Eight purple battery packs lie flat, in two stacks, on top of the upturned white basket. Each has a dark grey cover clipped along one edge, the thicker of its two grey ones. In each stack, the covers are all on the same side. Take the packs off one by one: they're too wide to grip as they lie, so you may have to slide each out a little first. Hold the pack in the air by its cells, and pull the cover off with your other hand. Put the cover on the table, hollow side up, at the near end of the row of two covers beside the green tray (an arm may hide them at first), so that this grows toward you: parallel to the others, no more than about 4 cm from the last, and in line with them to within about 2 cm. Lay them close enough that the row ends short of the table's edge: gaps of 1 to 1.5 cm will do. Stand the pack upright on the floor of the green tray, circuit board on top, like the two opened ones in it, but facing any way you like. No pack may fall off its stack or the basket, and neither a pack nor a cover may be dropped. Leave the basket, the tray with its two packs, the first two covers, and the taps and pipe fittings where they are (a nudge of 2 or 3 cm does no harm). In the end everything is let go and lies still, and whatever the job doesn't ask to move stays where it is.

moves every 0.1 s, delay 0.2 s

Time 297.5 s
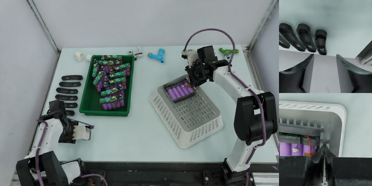C557 R550708395471583548586500552000 L397720338482597515501516401052

L555445514523464466500
L556447515521463464500
L562450518517463460500
L567452521514463457500
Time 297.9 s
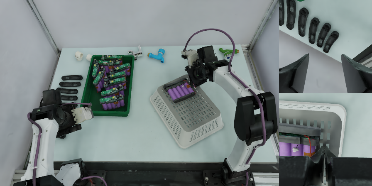C557 R550708395471583548586500552000 L409701344498593538536536414062

L576461523507466453500
L581468526501470450500
L586475530496474448500
L588478534493478447500
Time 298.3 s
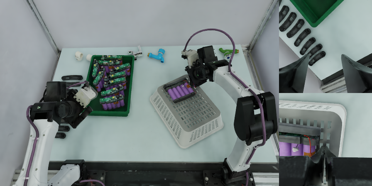C557 R550708394471583548586500552000 L428689349517584551572525435062

L589477537492481446500
L590472538493483445500
L590468539494484444500
L591469538494485444500
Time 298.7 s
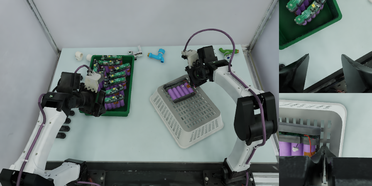C557 R550708394471583547586500552000 L451687356542577548586482453062

L589479532488486445500
L586484529484488446500
L580493526477490451500
L575500522472492455500
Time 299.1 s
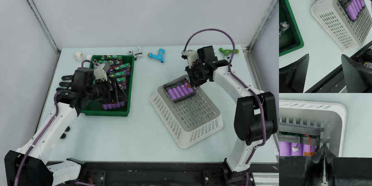C557 R550708394471583547586500552000 L475685364566556549573438472062

L566509518468495462500
L559518514466498467500
L548523509474500479500
L541525506482501488500
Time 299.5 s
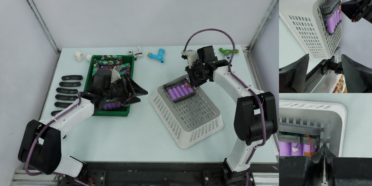C557 R550708394471583547586500552000 L495692370580545541547412505062

L529510502493502494500
L520493503501502495500
L512482506506501495500
L509479509508501495500
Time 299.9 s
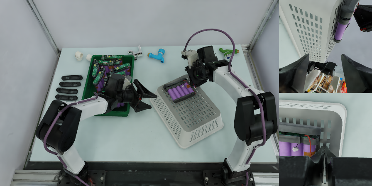C557 R550708394471583547586500552000 L504705370583548530539413530062

L509480508508501495500
L509481507508501495500
L508483506508501496500
L506489503505501497500
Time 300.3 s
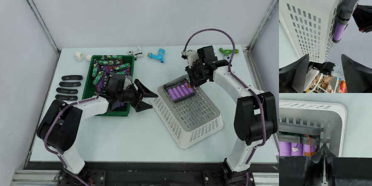C557 R550708394471583547586500552000 L505704371583546530538412530062

L503494500503501499500
L501498499
hold
hold
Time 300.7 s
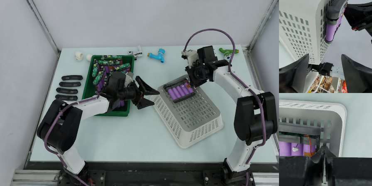C557 R550708394471583547586500552000 L507700372585542532535410525062

hold
L506491503508501490500
L513482507515501479500
R499500500 L516492506514500477500
R498500500 L515515501508500481500
R492499497500498500500 L512532497499500491500
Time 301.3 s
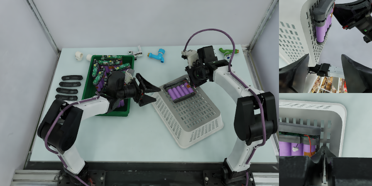C557 R550708394471583547586500552000 L509695374589529535525404515062

R486500494500496500500 L509536497495500498500
R480500491500494500500 L504525497495500501500
R476500489500493500500 L500518498496499501500
R476500488500493500500 L498513499496499501500
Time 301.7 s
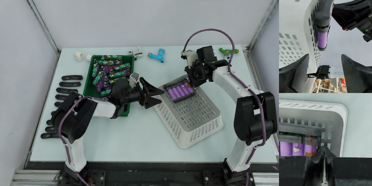C557 R549708394471583547585500553000 L514702374592520534516402513062

R476500487500493501500 L497512500497498501500
R473500485500492501500 L497513499496498502500
R472500483499492502500 L497513499496499502500
R472499483499492502500 L497513499496499502500
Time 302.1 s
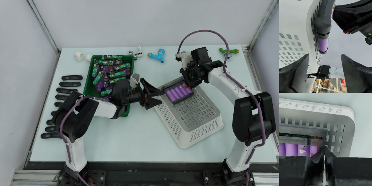C557 R544708392470583546582498557000 L515703374592519534516402513062

R472500482499492502500 L497512499497499502500
R479499485499494502500 L497510499497499501500
R484499487499495502500 L497506499
R490499489499497503500 L498503500
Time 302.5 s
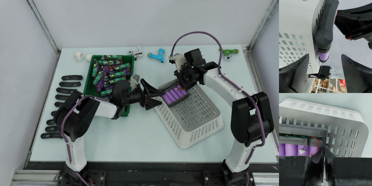C557 R537708390467583544578498562000 L515705374592521534517403515062

R493499490499498503500
R497487489497498502500
R502475488496498502500
R502454481503504506540
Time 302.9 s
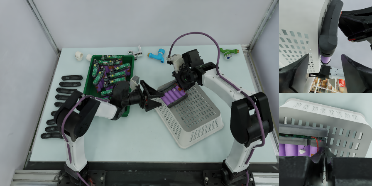C557 R536708390467583544578498563000 L514706374592522534517403517062

R500435476512511511540
R498426461519517515540
R496428449522520517513
R494447450518517514509
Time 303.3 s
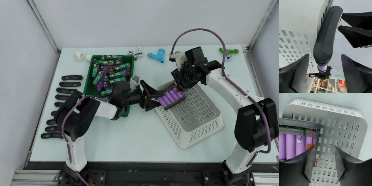C557 R537698385466580548580498560039 L514706374592522534517403517062

R494466457513513511500
R498485478507510507500
R501499494502508503500
R502504505500507501500
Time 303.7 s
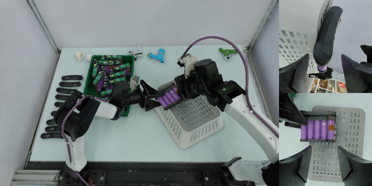C557 R534679367461564566585499552050 L514706374591522534517403517062

R501505507500505501500
R500505506500504501500
R500504506501503501500
R500503505
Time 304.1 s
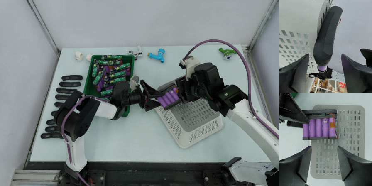C557 R535678365463563568587500548050 L514706374591522534517403517062

R499502504
R499500503
R499499502
hold
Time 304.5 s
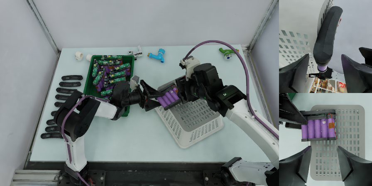C557 R535679366464563569589500546050 L514706374591522534517403517062

hold
hold
hold
L501498501501495500500
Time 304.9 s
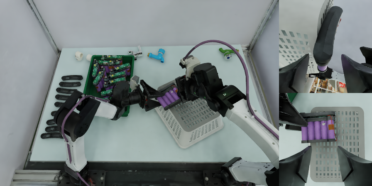C557 R535679367464562569589500546050 L514706374591522534517403517062

L502497502502490500500
L503498498501489500500
L506495493501491500500
L506489495502494498500
L504484499504496497500
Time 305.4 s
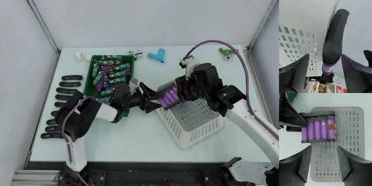C557 R535679367464562569589500546050 L514710373588525540518404520062

L502481503505497497500
L501482503504498497500
L501484501504499498500
L501484500503500498500
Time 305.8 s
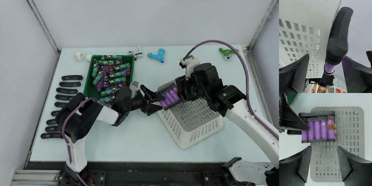C557 R535679367464562569589500546050 L515710372587525543518404521062

L501486500503500498500
L501491499
L501498499
L501502499
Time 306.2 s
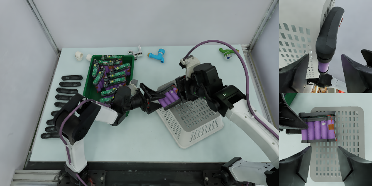C557 R535679367464562569589500546050 L515706372587522544515403518062

L500502500
L500502500
L500502500
L500502501
L500502501
L500502501
L500502501
L500502500
L500502500
L500502501
L500502500
L500502500
L500502501
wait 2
L500503501500500500460
L500504501500500500460
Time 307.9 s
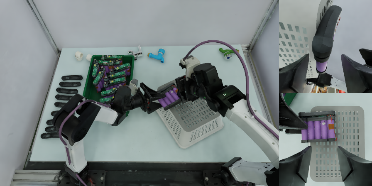C557 R535679367464563569589500546050 L515705372587522544515403518062

L500505501500500500460
L500503501500500500475
R500496498497503502522 L500491500501500498477
R501493496494506504522 L499480500501500497477
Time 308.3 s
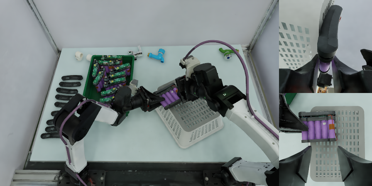C557 R535679367464563569589500546050 L515706372587522544516403518023

R500488495493508507517 L498468499502500495477
R498480497494510509500 L498456498503500494490
R497474499496511510500 L486443490507501496490
R497473500495511511500 L475434484512502497490
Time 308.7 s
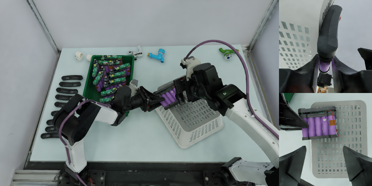C557 R535680365465566567590504543072 L515706372587523544516403519023

R498474500495512511500 L473434487529504504479
R498474499494512511500 L475436495548507510479
R498474499494513511500 L485441505561509515479
R498473500494513512500 L492448508567510519490
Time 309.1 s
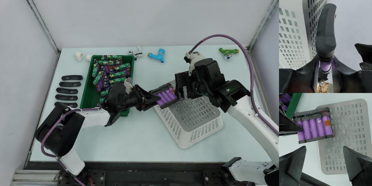C557 R534674364465566567593514534072 L509696368586525545521403514021

R497474502493514512500 L497447512570510520490
R496475502493514512500 L499438517574510519490
R495475503493514512500 L501428520578509518490
R494476504493514512500 L502423522580508517490
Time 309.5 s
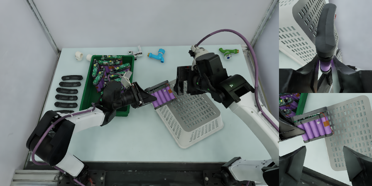C557 R532666364466566566594527522072 L505695368585525546544417465021

R493476504494514512500 L502423522580506517490
R492476506494514512500 L502423522580504518490
R490477506494514512500 L503422521581502517490
R489478507494514512500 L503418522583500516490
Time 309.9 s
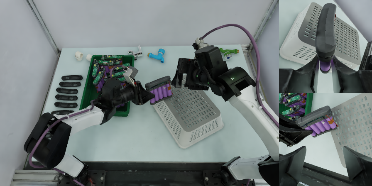C557 R530661365466567566593536510072 L504692372585521549552454429021

R488479508494515512500 L501414522585498514490
R487480508493515512500 L499414521586496513490
R486479510493516514500 L498421517584494513490
R485479512493518516500 L496431514582492514490
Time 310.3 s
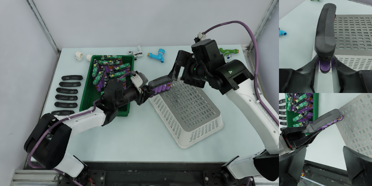C557 R526657367467568565589546498072 L504688376584513552551513415021

R482486517491522521500 L497442511575492513490
R479492522489526526500 L496449510570492512490
R484506521489523522500 L496456508556494509490
R489514519491520518500 L497459505546496505490
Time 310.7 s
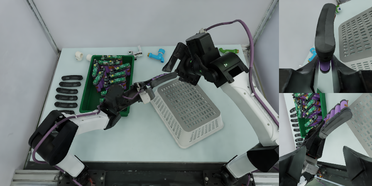C557 R521653370467569565580557480072 L505684381584500554541567437021

R494510514496513512500 L497453502535497499490
R497504511499508508500 L498449499529498495490
R498492510502505506500 L498447498524499492490
R499488509504503505500 L497447497522499491490
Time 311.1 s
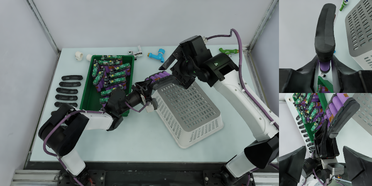C557 R518660373469573561566563459072 L505688383584499555529586458021

R500490508503503504500 L498449497520499490490
R500490507503502504500 L498451497519499490490
R500491506503502503500 L498453497517500490490
R500493504503501502500 L498457497515500491490
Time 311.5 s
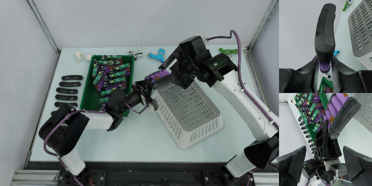C557 R518659374468571562564565459072 L505686383584496555529588462021

R500494502 L498463497512500492490
R501496501 L498468497510500493490
R502497500 L498473497508500493490
R502498500 L498477498506500494490
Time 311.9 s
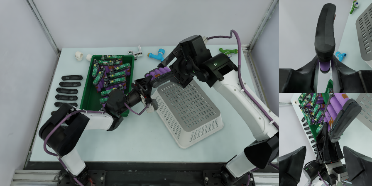C557 R517658375467569564563567460072 L505681383583489554531590469021

R502498500 L499483498504500496490
R502498500 L500490499
R502498499 L500498500
R502498499 L501503501
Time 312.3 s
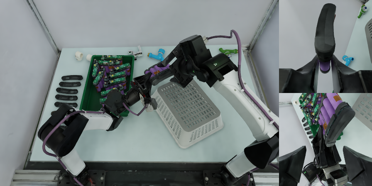C557 R517658375467569564562567460072 L504675383583481553536590476021

R502498499 L501506502
R501499500 L501506502
L501505502
L501505502
